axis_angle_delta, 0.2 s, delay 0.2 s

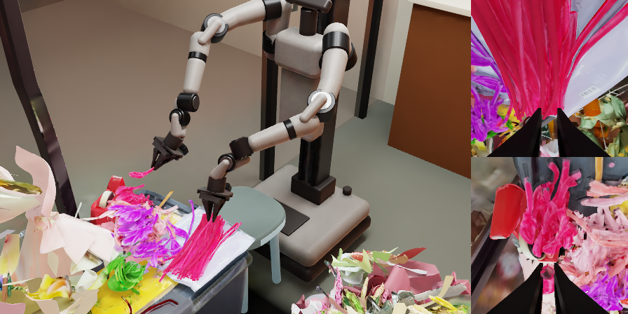R 576 -188 163, 60 -24 -76, 1 95 -30, 9. L 599 102 111, 43 19 -88, -39 92 1, 14. Camera 1562 1064 1277, -62 -55 -56, -67 75 0

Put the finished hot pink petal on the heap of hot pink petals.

right position: 0.7 -0.4 -0.1; rotation: 0.31 -0.95 0.07 0.4; gripper: 0.0
left position: 0.7 -0.5 -0.8; rotation: -0.19 -0.60 -0.78 0.5; gripper: 1.4
